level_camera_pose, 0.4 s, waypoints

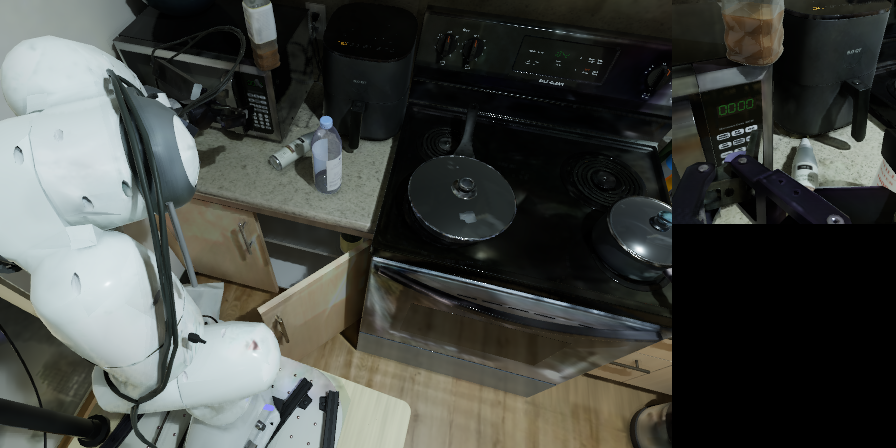R -230 610 761, 63 30 72, 76 -2 -65, 88. Camera 892, 0 83 55, 100 0 0
R442653440563530572576498435088

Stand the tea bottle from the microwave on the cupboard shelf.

R443621462556517581582500443088
